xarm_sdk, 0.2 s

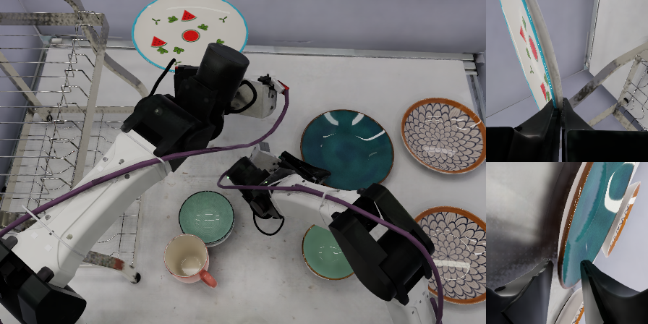R 379 -144 34, 66 -55 -50, 40 -31 86, 30. L 444 122 316, 85 2 -53, -53 0 -85, 3. Camera -9 25 908, 43 0 -90, 3 -100 1
right.set_servo_cartesian([379.5, -144.4, 33.7, 120.3, 0.6, 50.7])
right.set_gripper_position(276)
left.set_servo_cartesian([443.6, 121.9, 316.2, -122.3, 0.8, -89.0])
left.set_gripper_position(32)

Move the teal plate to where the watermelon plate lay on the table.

right.set_servo_cartesian([382.3, -146.3, 26.4, 120.9, 1.1, 51.1])
right.set_gripper_position(113)
left.set_gripper_position(0)
